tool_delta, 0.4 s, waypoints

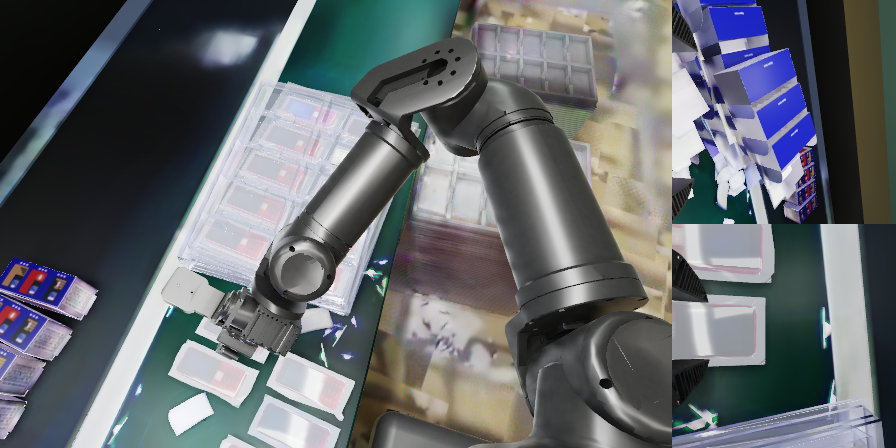R -170 745 169, -35 93 15, 39 0 92, 47. L -201 393 -414, -68 58 45, 54 -1 84, 94. Camera 766, 0 89 45, 100 0 0

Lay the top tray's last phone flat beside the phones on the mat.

R501498500501500500510
